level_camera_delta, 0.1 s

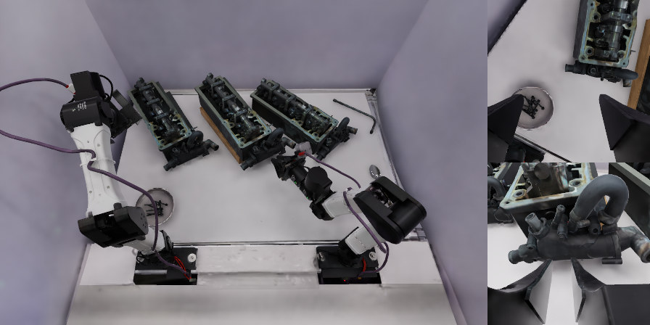R 114 831 487, -55 4 84, 83 17 53, 22. L -368 652 483, -26 80 55, 75 -19 64, 86. Camera 963, 0 87 49, 100 1 0

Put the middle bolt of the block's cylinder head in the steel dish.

R496506503499498499501 L500500500500500500500
